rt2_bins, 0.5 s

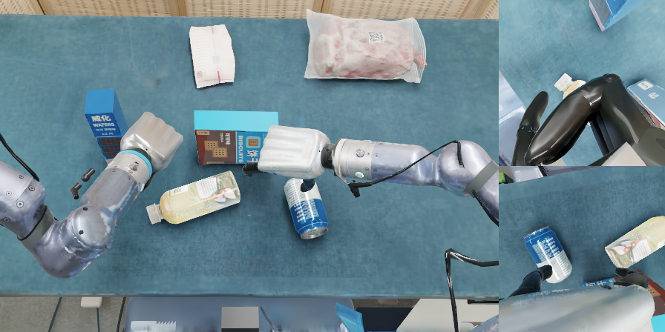R 351 -60 134, -5 10 -99, 18 98 9, 87, tips -7 78 135, -17 149 141, -25 76 98, -38 82 79, -53 78 68. L 369 163 130, -4 12 -99, 90 -42 -9, 88, tips 5 75 136, 17 150 140, 25 80 93, 39 85 77, 54 82 65. Camera 0 2 854, 46 -1 -89, 2 -100 2

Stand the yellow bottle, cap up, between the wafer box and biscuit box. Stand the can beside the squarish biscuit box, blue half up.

0 114 84 114 126 78 174 24 128 128 128 128 128 128 128 128 128 128 128 128 128 128 128 118 106 116 60 144 202 19 128 128 128 128 128 128 128 128 128 128 128 128 128 128 128
